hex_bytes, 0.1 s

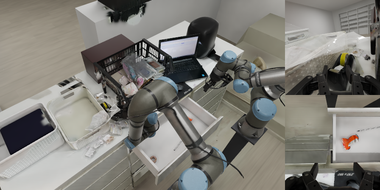R 453 996 923, -9 99 11, -76 0 -65, 84. L -220 1044 768, -92 18 34, 37 19 91, 48. Camera 1538, 0 76 65, 100 0 0

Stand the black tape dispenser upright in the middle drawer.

8008008008008008000AC8018027F48168007FAE95
